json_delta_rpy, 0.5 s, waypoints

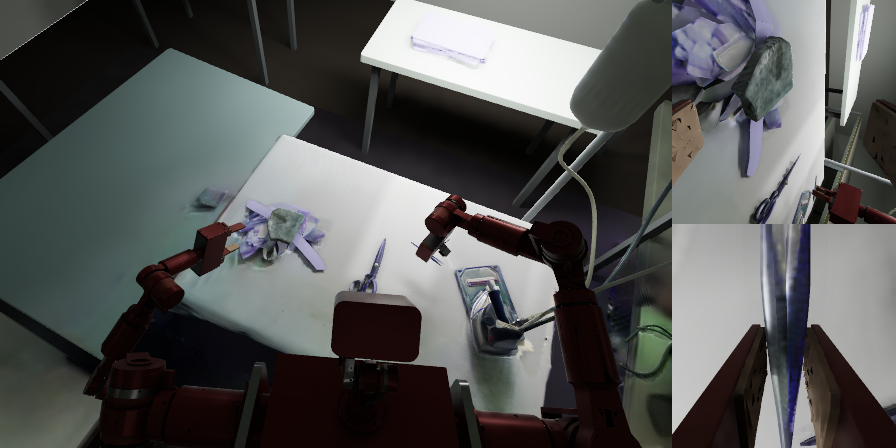R 524 -238 78, 0 0 -100, -79 61 0, 15. L 482 362 169, 70 -49 -52, 42 -30 85, 74. Camera -9 51 1142, 50 2 -87, 7 -100 2

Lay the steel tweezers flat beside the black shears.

{"right": {"position": {"x": -5.9, "y": 8.0, "z": 5.9}, "rotation": {"roll": 0.2, "pitch": -0.2, "yaw": 5.6}, "grip": 0.00}, "left": {"position": {"x": 0.4, "y": -2.7, "z": -1.3}, "rotation": {"roll": 0.3, "pitch": 1.2, "yaw": -0.1}}}
